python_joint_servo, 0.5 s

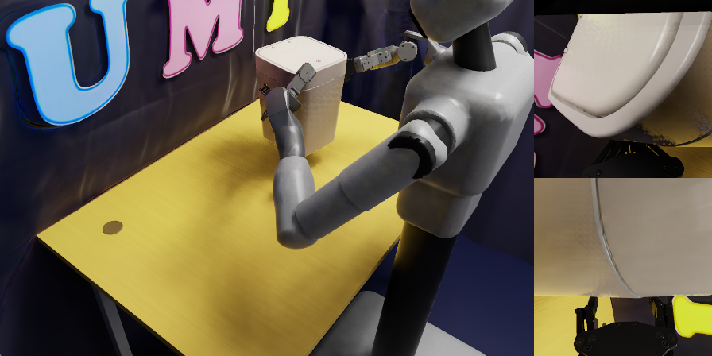R joints -11 58 7 -107 -13 -7 28, 506 -311 287, 83 43 -36, 45 -13 88, 72. L joints -37 19 46 -97 15 29 -30, 556 -78 290, 66 -66 -35, -65 -28 -71, 0. Camera -201 900 956, 48 -62 -62, -79 -62 0
right.servo_j([-0.199, 1.018, 0.129, -1.866, -0.229, -0.128, 0.487])
right.gripper.move(0.072)
left.servo_j([-0.652, 0.330, 0.798, -1.692, 0.268, 0.499, -0.517])
left.gripper.move(0.000)

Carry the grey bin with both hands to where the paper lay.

right.servo_j([-0.167, 0.912, -0.040, -1.697, -0.375, -0.267, 0.337])
left.servo_j([-0.540, 0.308, 0.848, -1.543, 0.289, 0.306, -0.386])
